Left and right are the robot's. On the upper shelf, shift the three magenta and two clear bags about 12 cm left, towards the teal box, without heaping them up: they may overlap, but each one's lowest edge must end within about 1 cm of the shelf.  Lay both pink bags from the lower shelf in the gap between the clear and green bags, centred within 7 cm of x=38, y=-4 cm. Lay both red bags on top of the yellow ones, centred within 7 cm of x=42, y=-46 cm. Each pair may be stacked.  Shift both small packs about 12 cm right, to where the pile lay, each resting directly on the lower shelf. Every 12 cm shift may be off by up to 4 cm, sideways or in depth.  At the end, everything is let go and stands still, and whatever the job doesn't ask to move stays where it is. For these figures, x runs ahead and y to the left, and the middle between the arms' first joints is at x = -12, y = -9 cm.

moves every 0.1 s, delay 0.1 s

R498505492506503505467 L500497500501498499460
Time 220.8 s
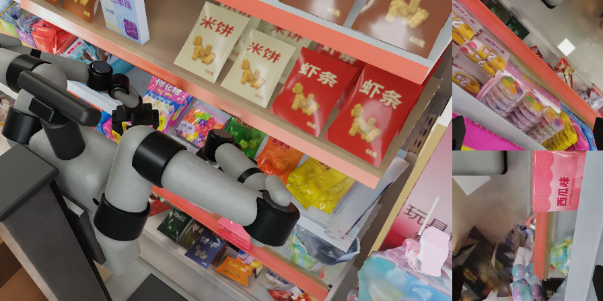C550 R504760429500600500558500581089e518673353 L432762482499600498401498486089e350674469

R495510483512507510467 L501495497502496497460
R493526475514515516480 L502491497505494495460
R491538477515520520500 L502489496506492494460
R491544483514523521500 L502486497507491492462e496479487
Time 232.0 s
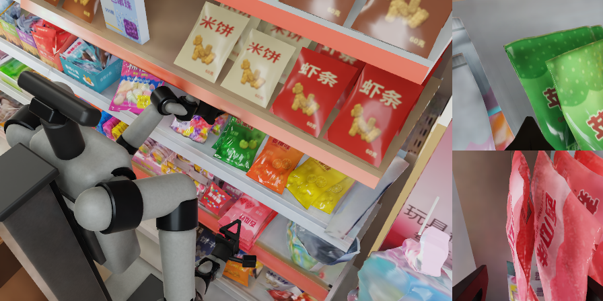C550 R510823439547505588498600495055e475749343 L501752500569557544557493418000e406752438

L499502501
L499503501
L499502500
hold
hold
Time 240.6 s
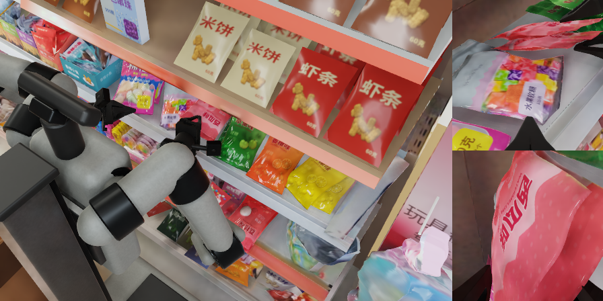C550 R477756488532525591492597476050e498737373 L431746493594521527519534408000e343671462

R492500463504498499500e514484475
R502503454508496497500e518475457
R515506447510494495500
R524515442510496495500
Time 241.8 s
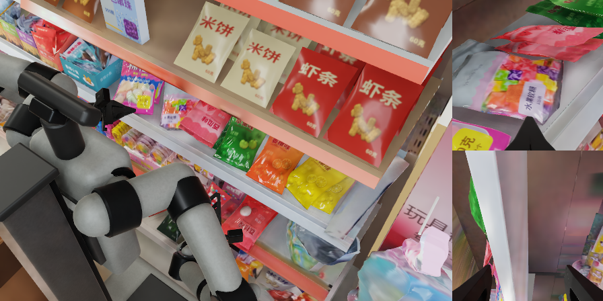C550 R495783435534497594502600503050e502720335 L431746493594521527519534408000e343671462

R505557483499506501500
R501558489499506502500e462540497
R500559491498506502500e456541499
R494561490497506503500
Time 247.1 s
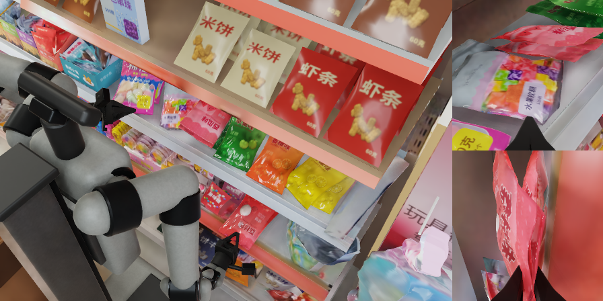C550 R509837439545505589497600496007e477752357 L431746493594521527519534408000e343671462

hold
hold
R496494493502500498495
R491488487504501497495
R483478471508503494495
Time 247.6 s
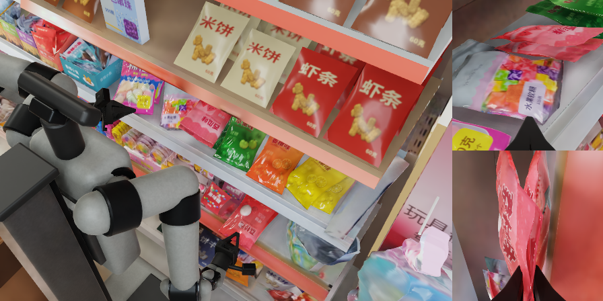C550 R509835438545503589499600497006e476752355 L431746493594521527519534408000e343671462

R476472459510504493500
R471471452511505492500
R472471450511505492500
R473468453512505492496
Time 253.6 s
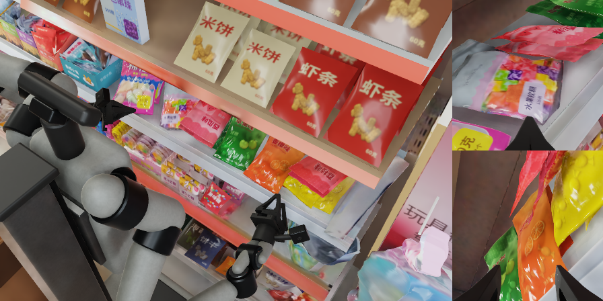C550 R533758419534497594544589486037e447744325 L431746493594521527519534408000e343671462

R471550497480482464500
R469552504480480464500
R469555505479480464500
R478552516481480461500
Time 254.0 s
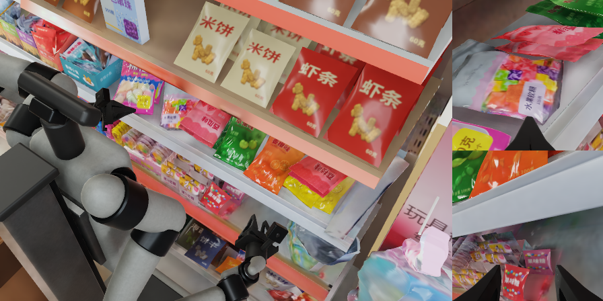C550 R521780418509518598587546484037e440747331 L431746493594521527519534408000e343671462

R485551527483478460500
R493548535484476458500
R499542538485476456500e545509511
R501540542486476460500e546509518
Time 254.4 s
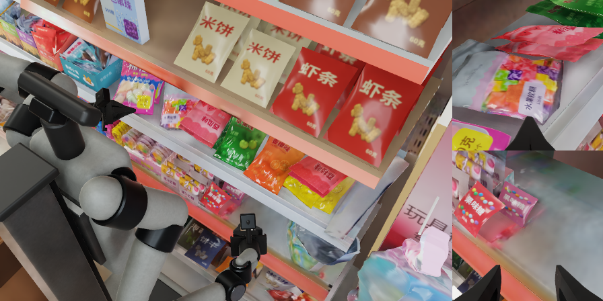C550 R515803428496542591599488510037e448750334 L431746493594521527519534408000e343671462

R502537544487477463500
R507528546490479469500
R510519548492482476500
R513516549493484479500
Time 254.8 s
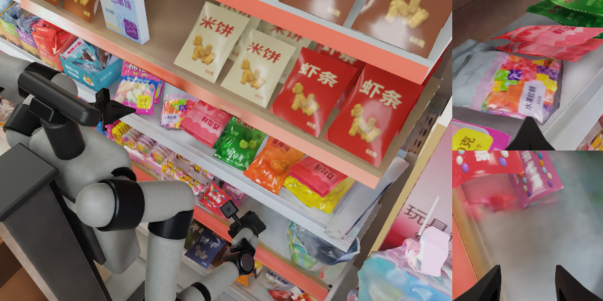C550 R514819445494561579575451544037e466753344 L431746493594521527519534408000e343671462

R513513552494483480500
R511511549495485483500e538494545
R510508545496487485500e533491544
R508502526498493491500
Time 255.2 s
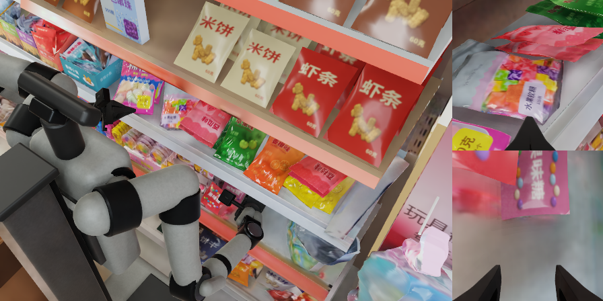C550 R518828463495571570548441564037e480752360 L431746493594521527519534408000e343671462

R504496511500498497500
R498498502
hold
hold
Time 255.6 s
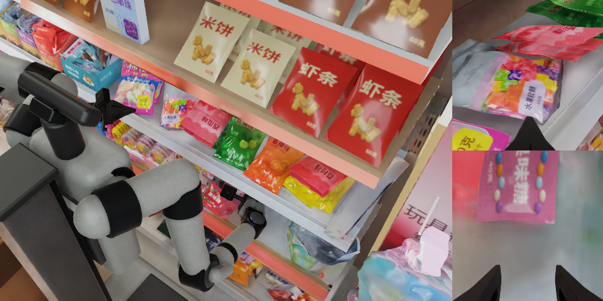C550 R520828468496573569542439567037e484751366 L431746493594521527519534408000e343671462

hold
hold
hold
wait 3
R500500500500500500540
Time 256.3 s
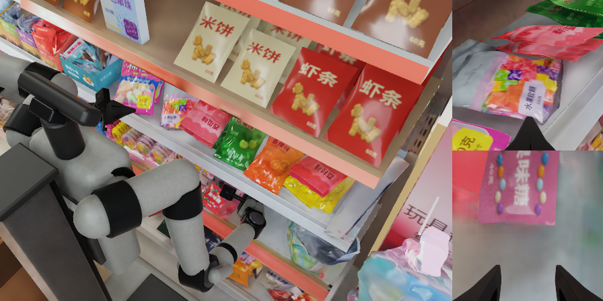C550 R520828468496573569542439567037e484751366 L431746493594521527519534408000e343671462

R500500500500500500540
R500500500500500500535
R500500500500500500516
R500500500500500500506
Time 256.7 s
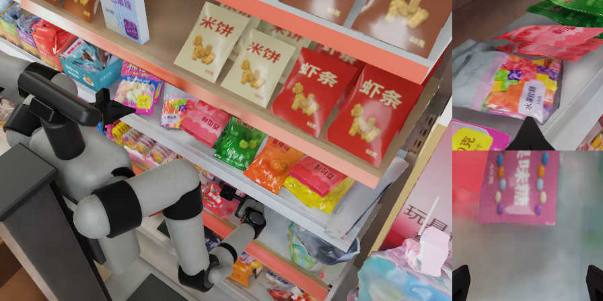C550 R520828468496573569542439567083e484751366 L431746493594521527519534408000e343671462

hold
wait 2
R498507506498499503500
R495515512495498506500
R493517518493497508500
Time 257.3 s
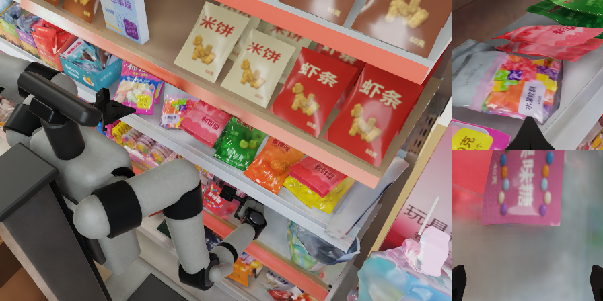C550 R519830468494574567544442568086e484750369 L431746493594521527519534408000e343671462

R491513524494496508500
R491508523496497505500
R490504519498498502500
R489503515
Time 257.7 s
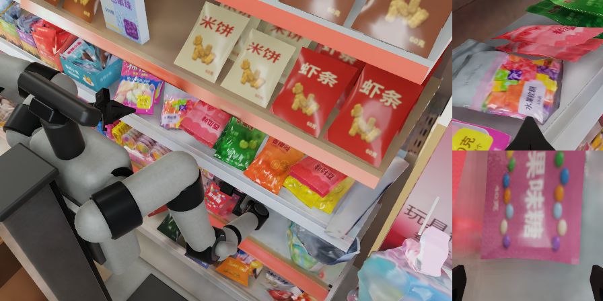C550 R516836475485578561546451574086e487747383 L431746493594521527519534408000e343671462

R487505511
R492502507
R497499505
R501499502
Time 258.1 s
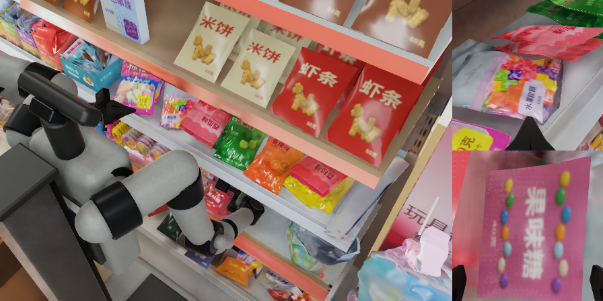C550 R512837478483578560546452575086e486747387 L431746493594521527519534408000e343671462

hold
hold
hold
hold
hold
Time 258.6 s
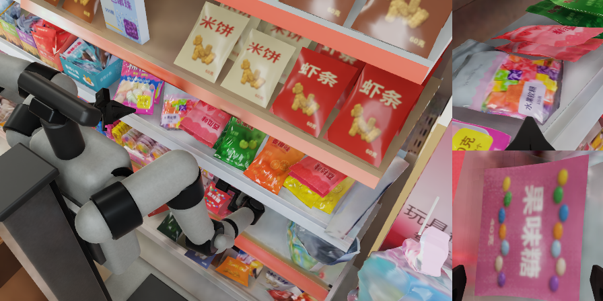C550 R512837478483578560546452575086e487747387 L431746493594521527519534408000e343671462

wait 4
R500501500500500500495
R500502500500500500495
R500501500500500500495
R500500501500500500495
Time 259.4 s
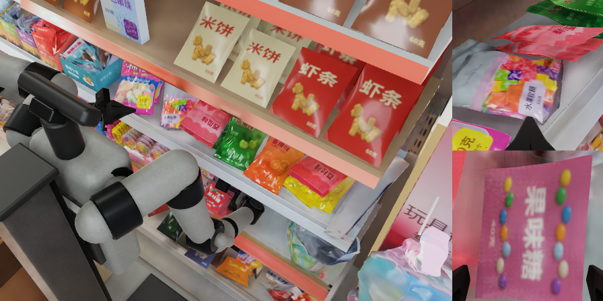C550 R512838478484578560546452575081e487747388 L431746493594521527519534408000e343671462

R501499501501500500495
R501499500501500500495
R501499500500500500495
R501500500500500500495
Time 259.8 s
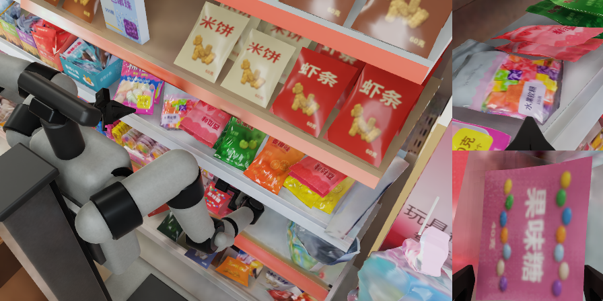C550 R512838479484578560546452575073e487746388 L431746493594521527519534408000e343671462

R501501498500500500495
R500500500500500500495
R500500500500500500495
R500500499500500500495
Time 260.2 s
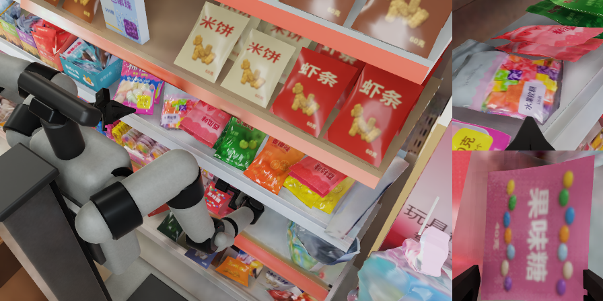C550 R512838479483578560545452575066e487746388 L431746493594521527519534408000e343671462

R500500500500500500495
R500500499500500500495
R500500499500500500495
R501500500500500500495
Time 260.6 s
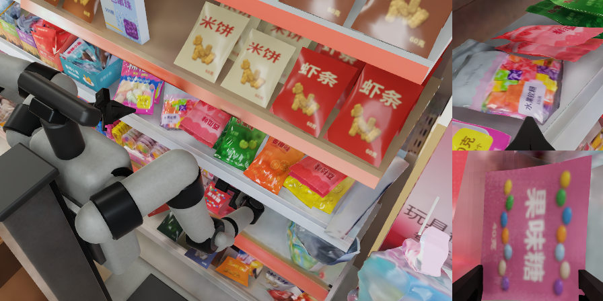C550 R512838479483578560545452575060e487746388 L431746493594521527519534408000e343671462

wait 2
R499502498
hold
R510500493500502500500
R519500486500503500500
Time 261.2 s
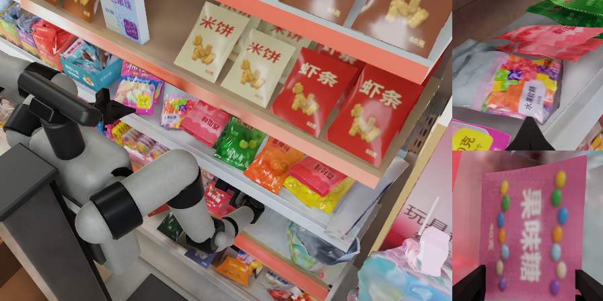C550 R512837479483578561545451575057e487746388 L431746493594521527519534408000e343671462

R528500479499504500500
R531501476499505499500
R530501477499505499500
R528501478499505500500
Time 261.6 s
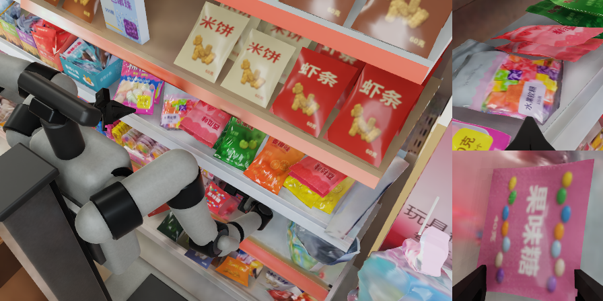C550 R521837473487577562549451572056e489746385 L431746493594521527519534408000e343671462

R527501477499504500500
R528501477499504500500
R528502477499505500500
R528502478499505499500
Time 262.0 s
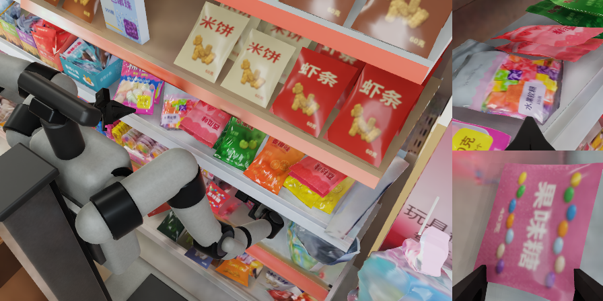C550 R530837466489578562553452570056e493744384 L431746493594521527519534408000e343671462

R517501486
R506500494
Re504496501
R500498502e504496502
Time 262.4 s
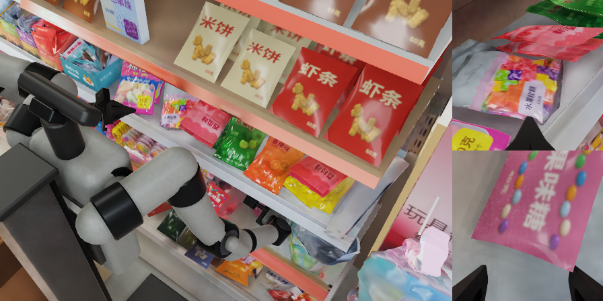C550 R536838461492578562555452568056e495743384 L431746493594521527519534408000e343671462

R503498500
R505498500
R504499499
R502498501
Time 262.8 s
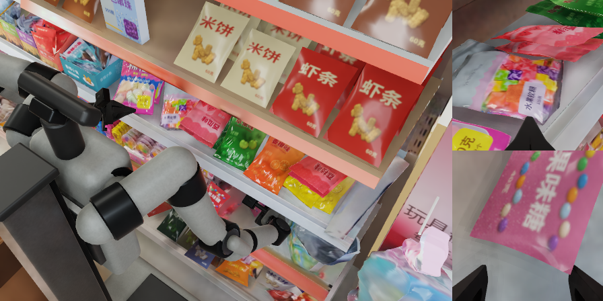C550 R535838461491578562555452568056e496742383 L431746493594521527519534408000e343671462

hold
hold
hold
hold
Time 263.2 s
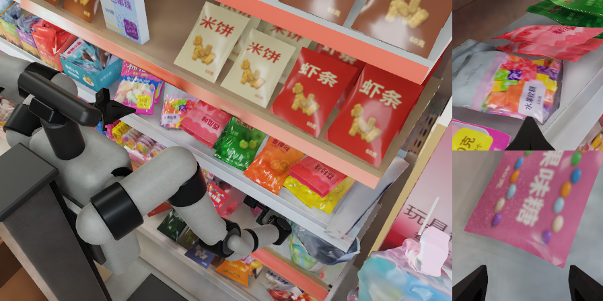C550 R536837461492578562555452568056e496742383 L431746493594521527519534408000e343671462

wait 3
R500500500500500500528
R500500500500500500528
R499500500500500500516
hold
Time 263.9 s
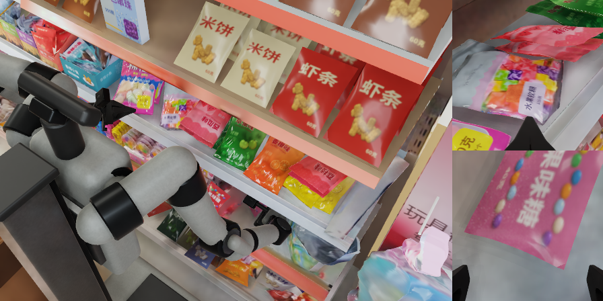C550 R536837461492578562555452568082e496742383 L431746493594521527519534408000e343671462

Re500499503
Re501498504
hold
R499499500500509500500
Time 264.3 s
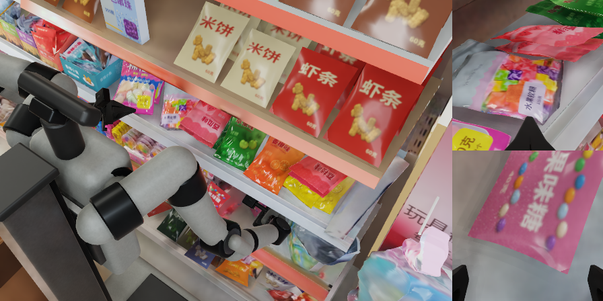C550 R536837461492578562555452568083e495742382 L431746493594521527519534408000e343671462

R494499500499518501500
R481502497497523503500e467526461
R475509493495526504500e461525474
R474510504498516504500
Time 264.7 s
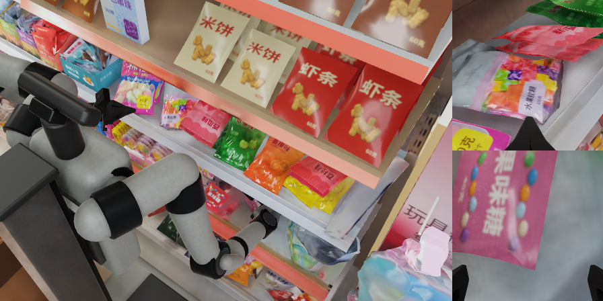C550 R537835462511579560571452551083e489748372 L431746493594521527519534408000e343671462

R478507519500505503500
R485500528
R490498528
R493500518
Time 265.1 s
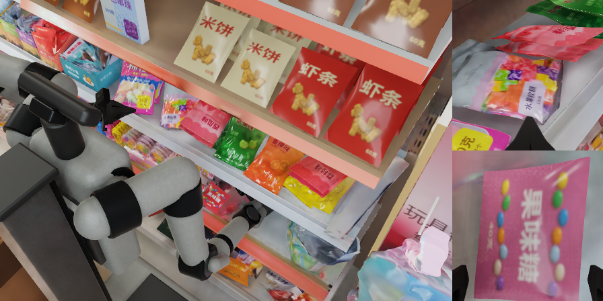C550 R530838467514581558578455544083e483751374 L431746493594521527519534408000e343671462

R494501508
R496501502
R497501501
R497501502
R497501501
R497501501
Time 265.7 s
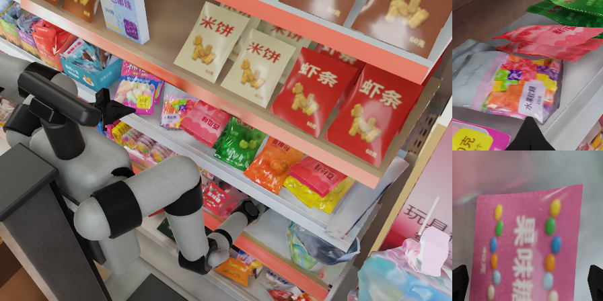C550 R529838470514580558578455544083e483751377 L431746493594521527519534408000e343671462

R498500502
hold
hold
hold
hold
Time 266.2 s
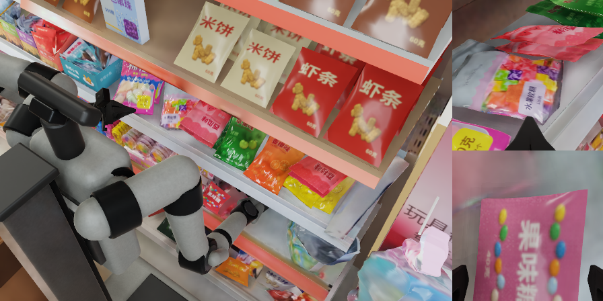C550 R528838470513580558578455544083e483751377 L431746493594521527519534408000e343671462

hold
R500501500500500500495
R500502499500500500495
R500501500500499500495
R500500500500500500495
R500499501501500500495
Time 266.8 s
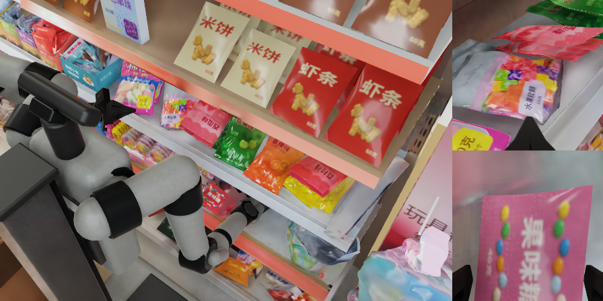C550 R528838469514581557578455544076e483751377 L431746493594521527519534408000e343671462

R500499501501500500495
R499499501501500500495
R500499501501500500495
R503499497500495500495
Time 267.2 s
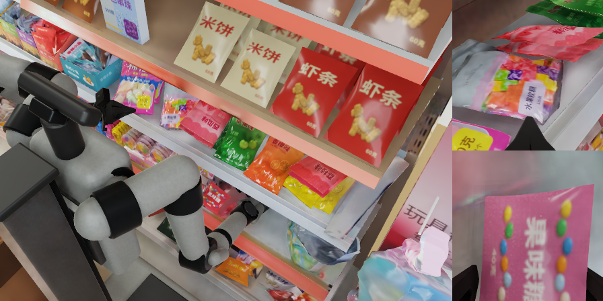C550 R528838470514580558578455544068e483751377 L431746493594521527519534408000e343671462

R506499492500491500495
R512500486499489500495
R515502482498488500495
R515502482498489500495
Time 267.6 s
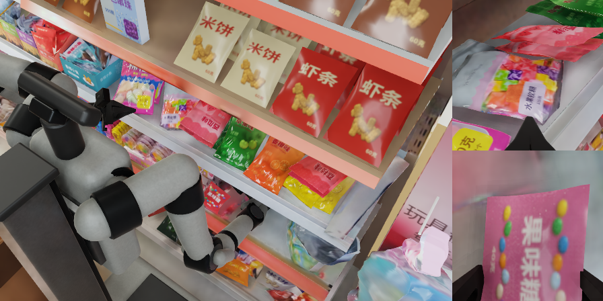C550 R528837469505579561571454554060e487749377 L431746493594521527519534408000e343671462

R515502482498490499495
R510502487498495499495
R507503491498499500495
R504502494
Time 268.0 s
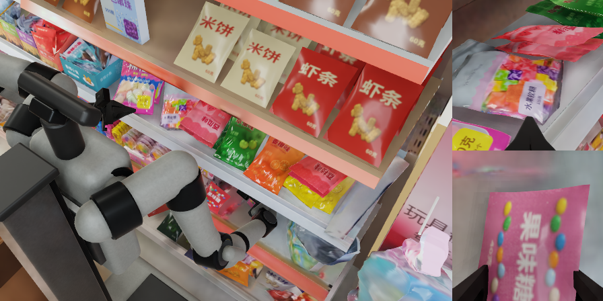C550 R532836466499579562564453561053e492746377 L431746493594521527519534408000e343671462

R504503493
R503503494
R503503494
R503503495
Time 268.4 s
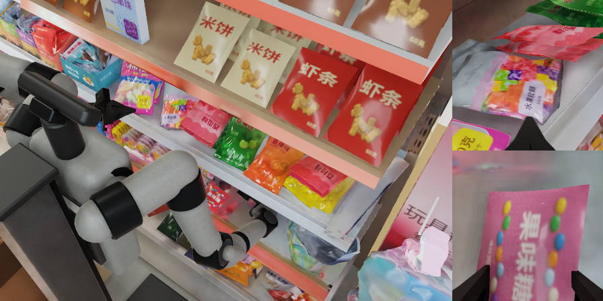C550 R532836466499579561564454561051e492746377 L431746493594521527519534408000e343671462

R502502496
R501502496
R501501497
R500501498
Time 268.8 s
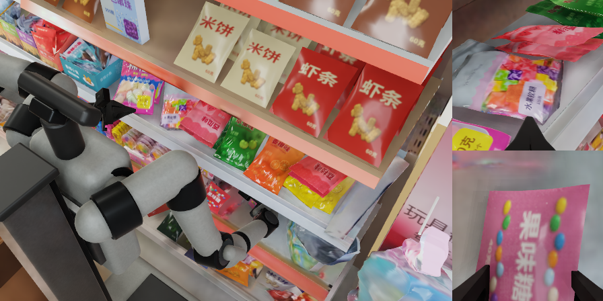C550 R533837465499579561564454561051e492745377 L431746493594521527519534408000e343671462

R499501499
hold
R500501499500501500536
R499501499500501500536
R499500501500500500523
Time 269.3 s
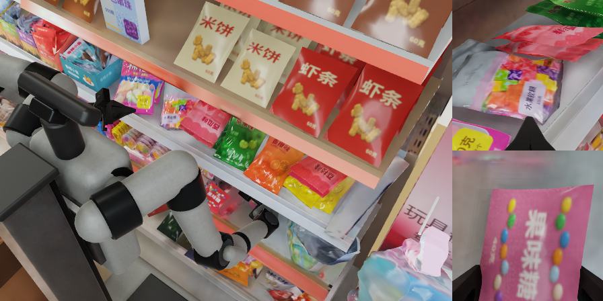C550 R533837464499580560564455562073e492745377 L431746493594521527519534408000e343671462

R500498503501500500505
R500496505
R500496506
R500497504
R500498503
R500498502
R499490495
R497482489
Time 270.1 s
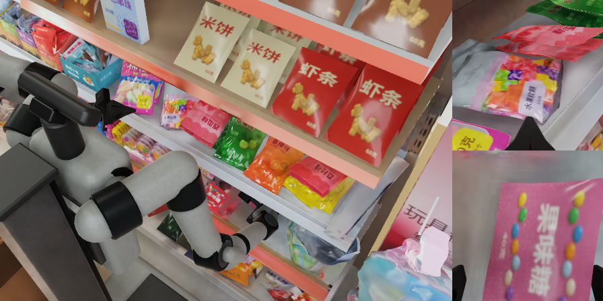C550 R533838463499580560565455562086e492746376 L431746493594521527519534408000e343671462

R482486480500496507500
R462497475500493515500
R448505482498493520500
R443507490496494522500
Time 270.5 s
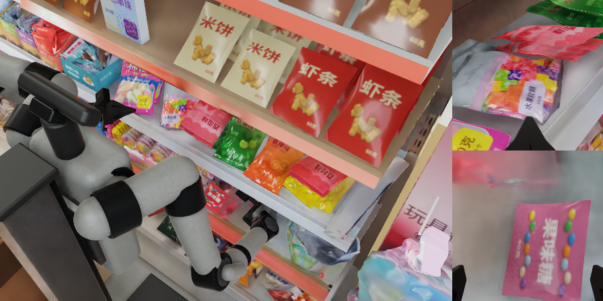C550 R525831459487578562567462563086e491746364 L431746493594521527519534408000e343671462

R443507501492496522500
R447506506488497520500e499501509
R457506513491498513500e498501514
R469503519496499506500
